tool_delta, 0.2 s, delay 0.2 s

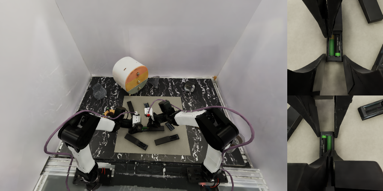R 7 777 364, -85 52 -1, 0 1 100, 2. L -39 796 351, 91 41 2, 2 0 -100, 34. Camera 817, -2 78 62, 100 3 0

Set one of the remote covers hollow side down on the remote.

R517520481500503497499 L500500500500500500484
